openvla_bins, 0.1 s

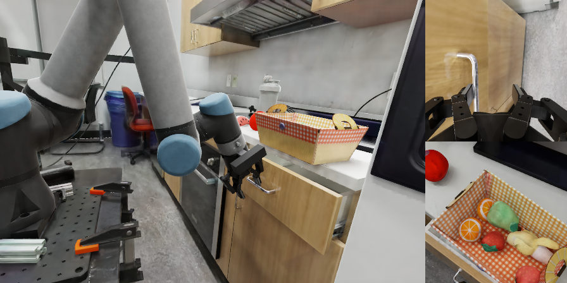R 112 141 631, 37 81 46, -81 52 -27, 55. Camera 175, 7 -96 -26

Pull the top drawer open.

123 128 126 129 127 130 165
